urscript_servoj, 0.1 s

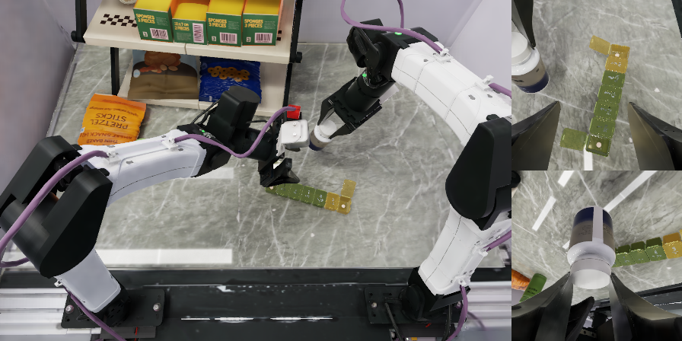R joints 15 111 95 -66 -6 67, 367 -150 142, 14 16 -98, -75 -62 -21, 38. L joints -41 102 61 5 46 29, 274 -68 142, -3 -92 -39, -100 5 -5, 72. Camera -52 32 755, 45 -2 -89, -1 -100 2
servoj([0.2611, 1.9396, 1.6621, -1.1434, -0.1133, 1.1672]) # right
rq_move(144) # right
servoj([-0.7201, 1.7782, 1.0712, 0.0935, 0.7965, 0.5120]) # left
rq_move(44) # left

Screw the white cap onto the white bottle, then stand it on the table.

servoj([0.2761, 2.0563, 1.7518, -1.2255, 0.0034, 1.1782]) # right
rq_move(255) # right
servoj([-0.7657, 1.8633, 1.1849, -0.1451, 0.7361, 0.7157]) # left
